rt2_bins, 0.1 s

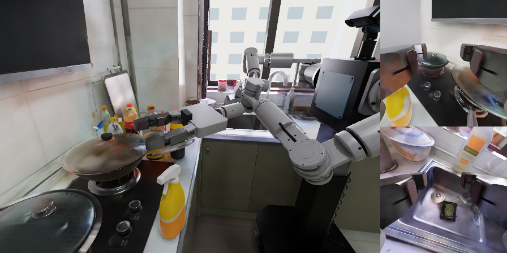R 438 -560 344, 3 -84 -53, -94 -20 27, 101. L 828 359 518, 81 58 -5, 58 -80 14, 102. Camera 636 881 767, 8 -92 -38, -100 -9 0

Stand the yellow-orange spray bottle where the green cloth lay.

0 128 128 128 128 128 128 1 110 130 124 127 135 138 1
